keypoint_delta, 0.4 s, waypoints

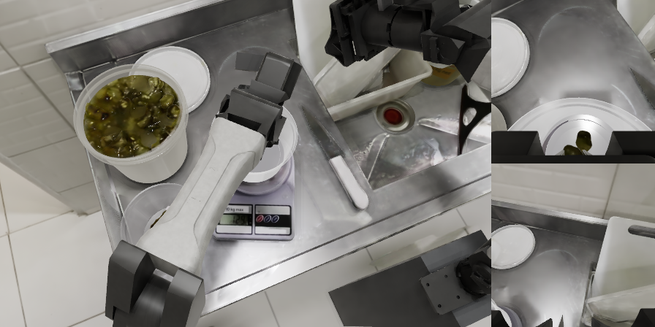R 164 544 450, -48 59 64, 80 0 60, 46. L 9 671 332, -4 84 54, 99 10 -8, 20. Camera 764, 0 92 38, 100 0 0

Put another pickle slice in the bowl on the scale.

R500500500504500503496500497 L494512507493504493502505491
